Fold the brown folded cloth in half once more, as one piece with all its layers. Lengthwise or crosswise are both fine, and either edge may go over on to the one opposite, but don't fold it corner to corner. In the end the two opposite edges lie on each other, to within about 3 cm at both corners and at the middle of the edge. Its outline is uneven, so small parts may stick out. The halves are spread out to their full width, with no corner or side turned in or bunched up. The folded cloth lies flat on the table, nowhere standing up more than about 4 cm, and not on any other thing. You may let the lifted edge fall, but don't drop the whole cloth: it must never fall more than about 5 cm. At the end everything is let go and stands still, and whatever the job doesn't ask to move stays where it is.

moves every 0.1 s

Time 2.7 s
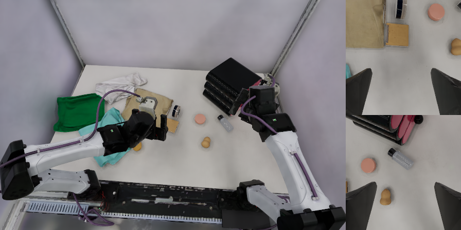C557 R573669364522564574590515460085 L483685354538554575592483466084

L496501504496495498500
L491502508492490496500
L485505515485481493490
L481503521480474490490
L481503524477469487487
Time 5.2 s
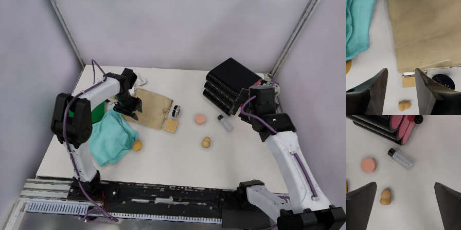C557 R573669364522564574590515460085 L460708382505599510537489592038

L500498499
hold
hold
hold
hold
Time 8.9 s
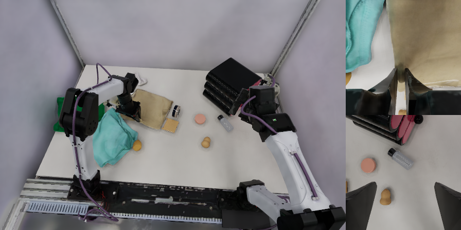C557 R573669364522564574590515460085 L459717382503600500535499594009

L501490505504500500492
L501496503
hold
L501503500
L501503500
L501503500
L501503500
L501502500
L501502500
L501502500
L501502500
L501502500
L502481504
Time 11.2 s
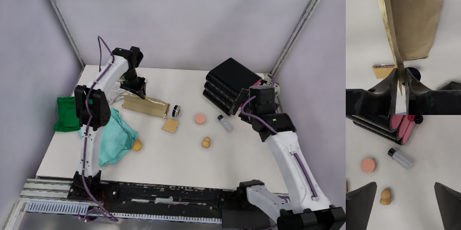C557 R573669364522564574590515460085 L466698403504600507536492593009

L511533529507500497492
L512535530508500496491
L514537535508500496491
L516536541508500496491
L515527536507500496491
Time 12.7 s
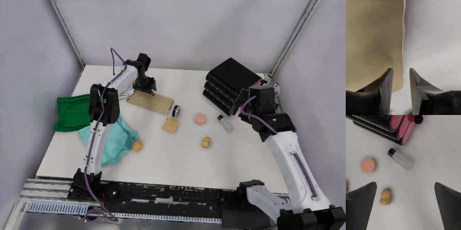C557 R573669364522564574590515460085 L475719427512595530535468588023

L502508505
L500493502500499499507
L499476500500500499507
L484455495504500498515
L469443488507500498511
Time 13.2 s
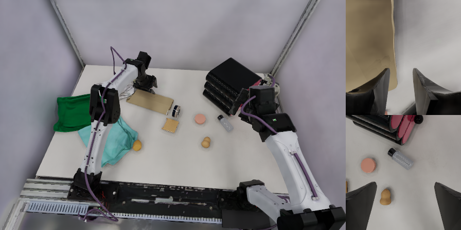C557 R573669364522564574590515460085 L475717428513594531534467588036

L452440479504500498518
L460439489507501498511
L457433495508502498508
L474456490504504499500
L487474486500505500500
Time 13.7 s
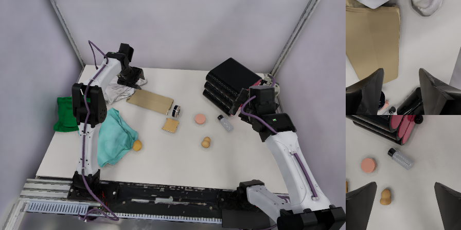C557 R573669364522564574590515460085 L460702427512592536530462587050

L497481486499505499500
L500482487500504499500
L500482489500504499500
L499481490501503499500
L499482491
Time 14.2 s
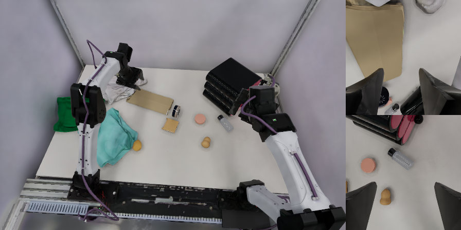C557 R573669364522564574590515460085 L459701425514593535532463587050

L499485494
L499493497
L500502498
L500508499
L500508500
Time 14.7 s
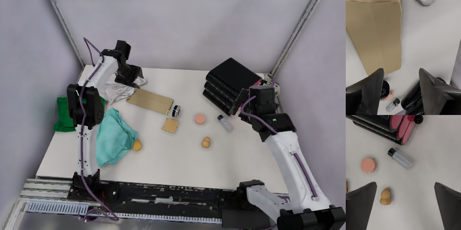C557 R573669364522564574590515460085 L459696423515592536533461586050

L499506501
L500505501
L500505501
L500504502
L500504502
L500504502
L500504502
L500504502
L500504502
L500504502
L500503502
L500501501
hold
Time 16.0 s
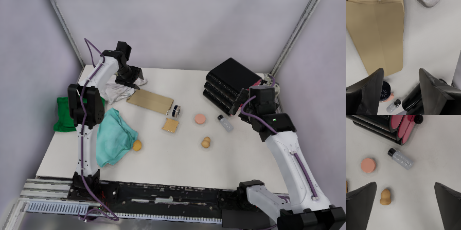C557 R573669364522564574590515460085 L459698423515593535533462586050

L500498501
L500498501
L500498501
L500498501
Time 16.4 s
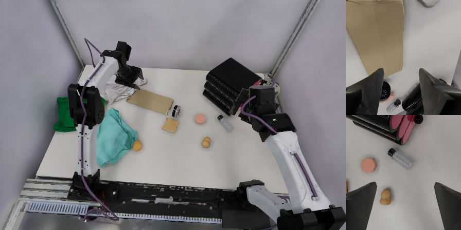C557 R573669364522564574590515460085 L459698423515593535533462586050

done
